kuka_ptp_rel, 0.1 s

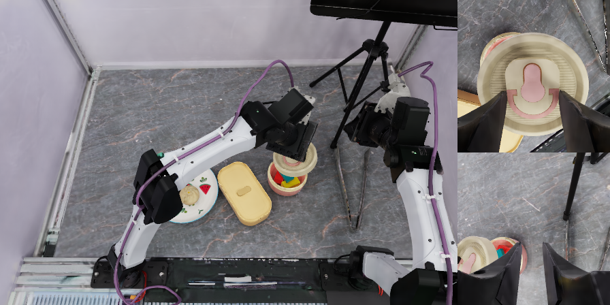R joints -6 62 57 -28 -17 11, 326 -279 232, 83 21 -52, 4 -95 -31, 25. L joints -56 123 121 -54 -1 -27, 283 -134 173, 33 -46 -83, -52 -82 24, 54. Camera -169 7 969, 49 3 -87, 1 -100 -3

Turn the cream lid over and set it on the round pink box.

R: PTP_REL {A1 0.09, A2 -0.09, A3 -0.22, A4 0.21, A5 0.16, A6 0.01}
R: GRIP(24.3)
L: PTP_REL {A1 -0.62, A2 0.88, A3 -0.73, A4 0.83, A5 -1.30, A6 0.40}
L: GRIP(47.6)
